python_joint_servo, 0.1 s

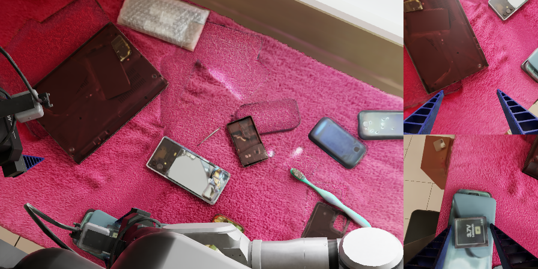R joints -66 -15 98 -108 -34 49 -66, 111 164 36, -9 58 -81, 99 16 0, 66. L joints -48 114 -97 -125 104 8 130, 215 368 111, 30 -30 -90, -70 -71 0, 89. Camera 136 -9 1121, 21 10 -97, 44 -90 0
right.servo_j([-1.145, -0.270, 1.710, -1.891, -0.597, 0.847, -1.158])
right.gripper.move(0.066)
left.servo_j([-0.839, 1.986, -1.696, -2.184, 1.807, 0.142, 2.277])
left.gripper.move(0.089)

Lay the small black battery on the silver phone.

right.servo_j([-1.179, -0.288, 1.681, -1.959, -0.622, 0.896, -1.140])
